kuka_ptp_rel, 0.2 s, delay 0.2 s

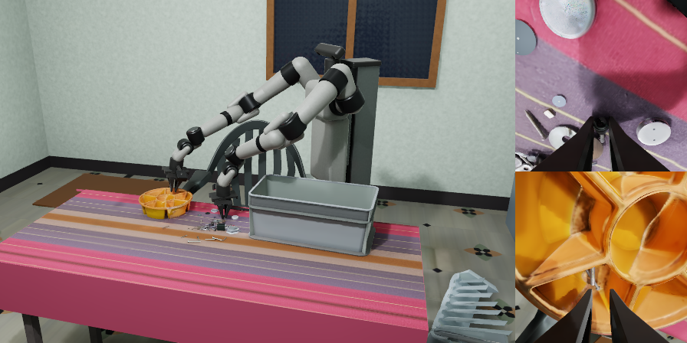R joints -48 19 -47 -54 -31 16 -63, 599 -188 68, 17 0 -99, 98 6 17, 14. L joints -56 10 -84 -71 9 48 -45, 442 18 14, 0 0 -100, -100 4 0, 12. Camera 900 1706 835, -31 -89 -34, -94 33 0

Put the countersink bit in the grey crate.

R: PTP_REL {A1 -0.38, A2 0.86, A3 -0.52, A4 -1.22, A5 0.87, A6 0.35, A7 -0.22}
R: GRIP(13.8)
L: GRIP(0.0)
